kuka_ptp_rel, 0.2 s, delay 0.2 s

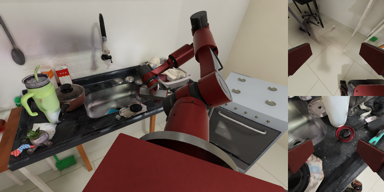R joints 45 15 -67 -127 52 90 133, 245 -739 58, 16 -62 -77, -98 -21 -3, 81. L joints -66 -89 107 -128 18 56 -16, 470 417 -129, 76 -1 -65, 0 -100 2, 92. Torso joints 569. Base. Head -69 37. Camera 52 -54 606, 28 -75 -60, -93 -36 1

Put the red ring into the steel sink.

R: PTP_REL {A1 4.85, A2 0.44, A3 -5.99, A4 -1.20, A5 -1.70, A6 -0.92, A7 -1.04}
R: GRIP(80.5)
SET_base({forward -0.1, left 0.0, turn_left -0.07})
